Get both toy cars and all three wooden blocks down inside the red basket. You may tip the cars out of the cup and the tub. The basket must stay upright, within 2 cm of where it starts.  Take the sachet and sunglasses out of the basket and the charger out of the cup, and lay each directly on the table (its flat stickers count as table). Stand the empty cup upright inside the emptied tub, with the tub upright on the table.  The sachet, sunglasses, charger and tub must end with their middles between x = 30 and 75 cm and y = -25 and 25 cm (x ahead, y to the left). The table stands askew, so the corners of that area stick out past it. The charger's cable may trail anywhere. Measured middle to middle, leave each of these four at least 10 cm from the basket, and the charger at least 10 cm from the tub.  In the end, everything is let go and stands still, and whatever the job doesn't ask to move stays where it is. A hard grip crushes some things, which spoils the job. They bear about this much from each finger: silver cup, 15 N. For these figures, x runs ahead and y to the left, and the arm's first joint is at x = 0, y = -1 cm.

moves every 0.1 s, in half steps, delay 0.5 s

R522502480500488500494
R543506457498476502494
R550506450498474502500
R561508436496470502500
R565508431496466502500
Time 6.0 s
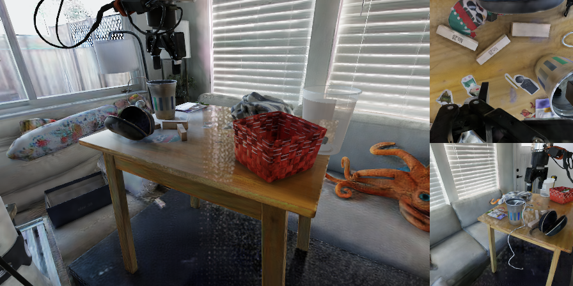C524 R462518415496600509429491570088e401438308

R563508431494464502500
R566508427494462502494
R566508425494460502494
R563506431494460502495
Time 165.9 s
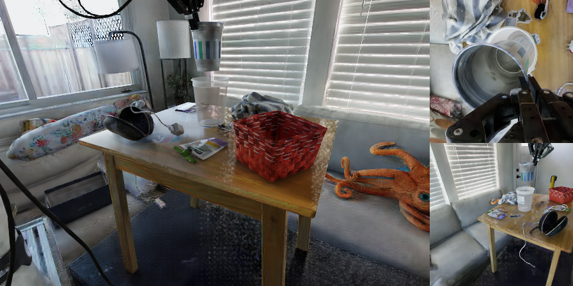C524 R485488413521595522440530426007e401438302

R505504510
R504502506
hold
hold
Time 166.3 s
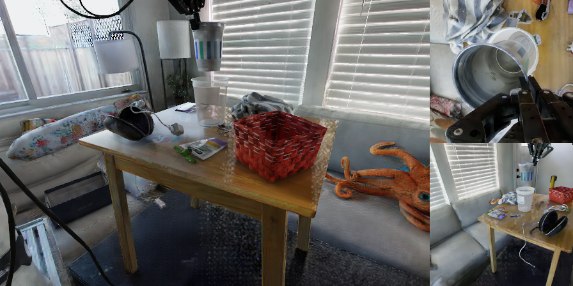C524 R485488413521595522440530426007e401438302

R496498498
R496498498
R496500498
R496500498
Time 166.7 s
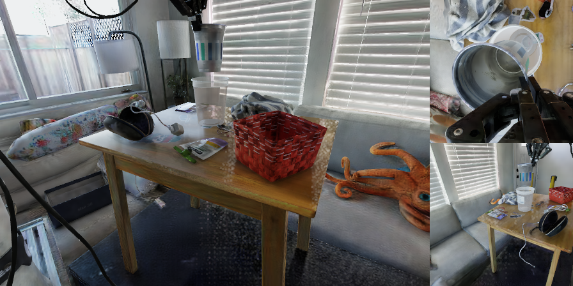C524 R486488415518595523442530424007e402438304

R496500498
R496500498
R496500498
R496500498
R496522496502500500500
R494542496504500500500
R494570496
R494590494
R495600492
R495596492
R495574492
R497562492
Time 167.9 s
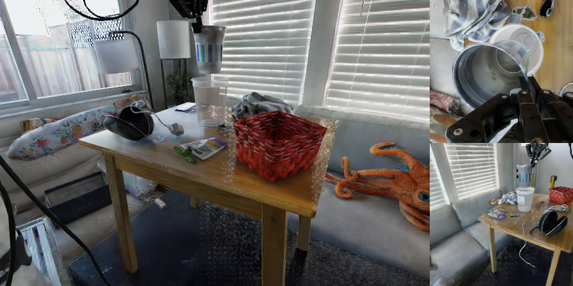C524 R486491416518595524441530425007e402438304

R496552494
R496546496
R496540496
R498534496
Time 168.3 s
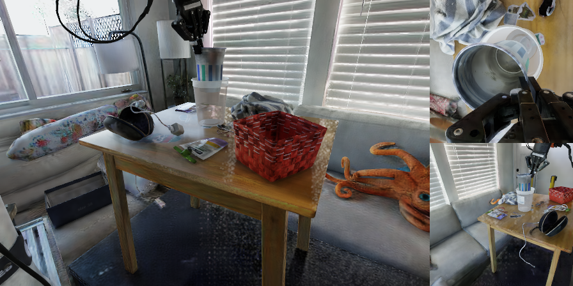C524 R486504416518595524441530425007e402438304

R498530498
R500526498
R500526500
R500526500
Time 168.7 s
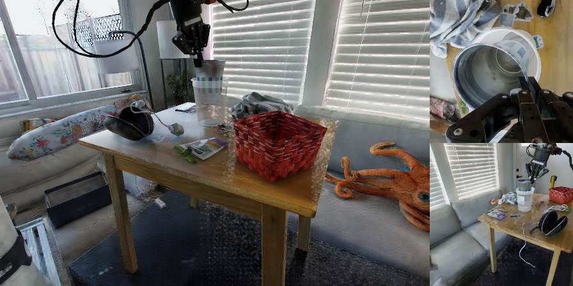C524 R486512415518595524441530425007e402438304

R500524500
R500520500
R502514502
R502510502502498498510
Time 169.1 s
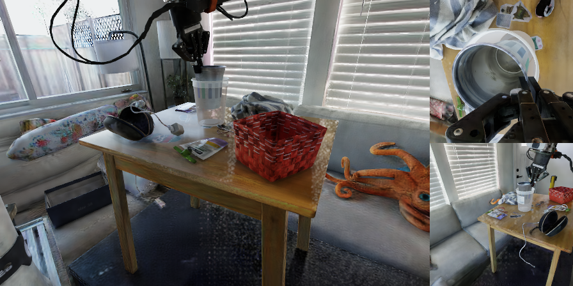C524 R486515415518595524441530425007e402438304

R502508502502498498510
R502508502502498498507
R502508502
R500508500
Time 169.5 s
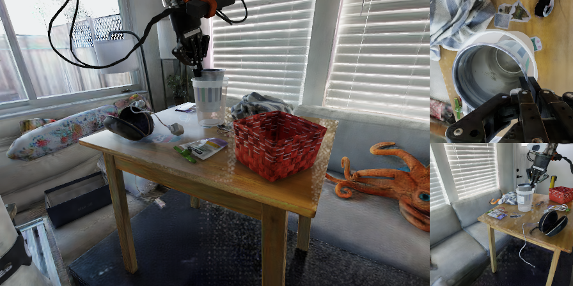C524 R486518414518595524441530425007e402438304

R500504500
hold
hold
hold
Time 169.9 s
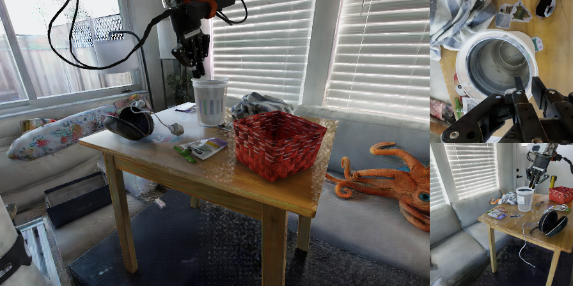C524 R486518415519595525442531425017e402438304

hold
hold
hold
hold
